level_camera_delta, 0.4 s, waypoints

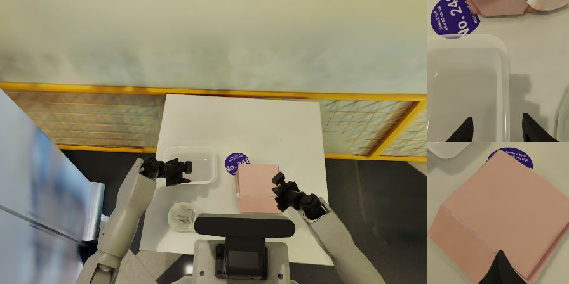R 220 1213 420, -44 72 53, 76 -1 65, 0. L -123 1244 494, 64 76 11, 5 11 -99, 40. Camera 1391, -1 89 46, 100 2 0

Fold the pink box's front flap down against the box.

R469586449498500499500 L500500500500500500499
